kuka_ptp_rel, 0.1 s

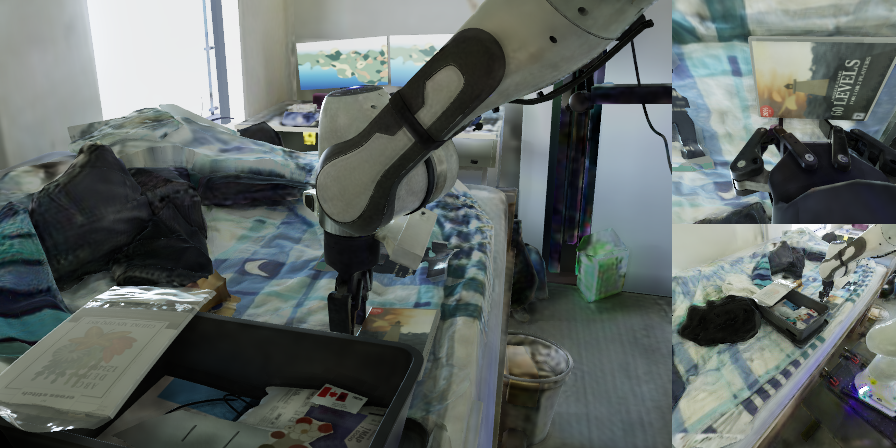R joints -61 9 34 -129 -8 140 -28, 486 -250 48, 0 -5 -100, -10 99 -5, 64. Camera 206 490 521, 35 -86 -36, -92 -38 0

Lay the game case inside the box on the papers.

PTP_REL {A1 -0.18, A2 -0.55, A3 -0.12, A4 -0.57, A5 0.51, A6 0.03, A7 -0.48}
